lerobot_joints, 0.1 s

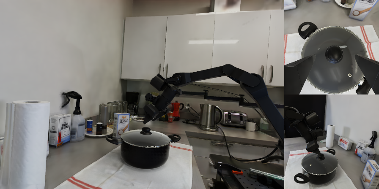R joints -18 121 108 -44 0 0, 513 -163 194, 52 -16 -84, -31 -95 -1, 86. Camera 414 505 337, 21 -98 -2, -97 -22 7
{"j1.pos": -17.7, "j2.pos": 121.2, "j3.pos": 108.2, "j4.pos": -44.1, "j5.pos": -0.2, "j6.pos": 0.4, "grip.pos": 100}

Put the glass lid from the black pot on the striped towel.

{"j1.pos": -17.7, "j2.pos": 121.5, "j3.pos": 107.8, "j4.pos": -43.2, "j5.pos": -0.1, "j6.pos": 0.6, "grip.pos": 100}
